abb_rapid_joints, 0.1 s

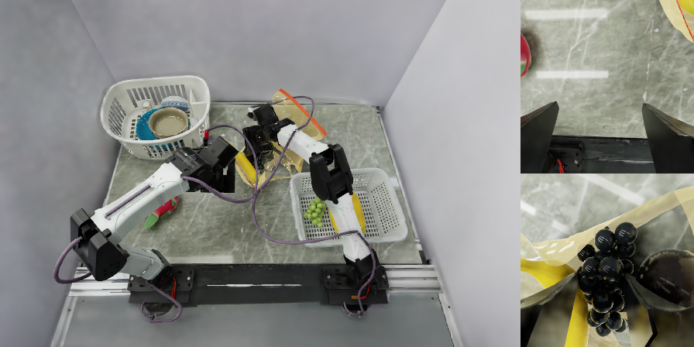R joints 31 140 116 -32 -12 13, 476 24 45, 37 46 -80, 43 -86 -30, 47. L joints -43 80 76 -65 -22 -39, 236 142 198, 49 4 -87, 0 -100 -5, 87. Camera -174 12 962, 51 -2 -86, -1 -100 1
T_ROB_R: MoveAbsJ [30.5,140.0,116.4,-32.0,-12.1,12.9], vmax, fine, tool0;
T_ROB_R: g_MoveTo 47.0;
T_ROB_L: MoveAbsJ [-43.4,80.5,76.2,-65.1,-22.1,-38.8], vmax, fine, tool0;
T_ROB_L: g_MoveTo 86.8;

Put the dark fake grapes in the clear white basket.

T_ROB_R: g_MoveTo 46.7;
T_ROB_L: MoveAbsJ [-46.7,87.5,86.4,-74.5,-30.8,-50.2], vmax, fine, tool0;
T_ROB_L: g_MoveTo 87.0;
